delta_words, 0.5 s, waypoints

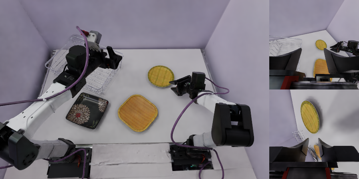R 244 762 498, -24 65 72, 33 76 -57, 38. L -96 521 503, 52 13 84, 84 -26 -48, 88. Camera 852, 2 85 52, 100 -2 0

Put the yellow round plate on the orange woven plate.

R left 4 up 1 away 11 cw 1 tipleft 6 close 1 L right 0
